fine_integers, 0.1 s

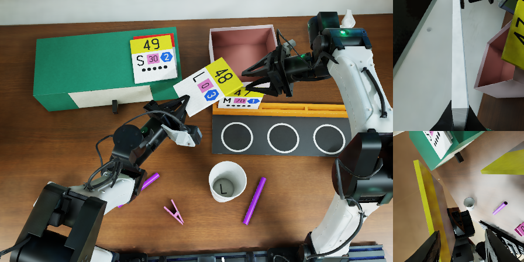R 405 -109 224, 7 87 -49, -47 -41 -78, 35. L 371 41 203, 74 -67 2, -28 -34 -90, 5. Camera 26 38 897, 35 -2 -93, -4 -100 1
40475,-10934,22429,-20194,5454,2282,3484,37063,4053,20253,-12159,16177,-20364,497

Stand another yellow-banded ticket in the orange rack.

40807,-10702,23343,-19261,3027,1824,3576,36787,3523,19336,-12129,16646,-20425,0
